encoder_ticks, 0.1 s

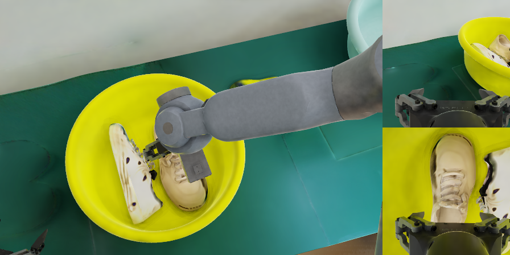R joints -134 -73 82 103 -22 13 -46, 456 0 84, 27 8 -96, -31 95 -1, 103. L joints 110 -81 -72 -136 -15 34 45, 292 319 127, 77 -24 -59, -27 -96 4, 103. Camera 106 -12 943, 42 -3 -91, -8 -100 0
526,1218,2985,3225,1793,2199,1520,103,3300,1127,1224,503,1883,2438,2559,103

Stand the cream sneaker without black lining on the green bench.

500,1223,2996,3215,1776,2201,1512,103,3300,1127,1224,503,1883,2438,2559,103
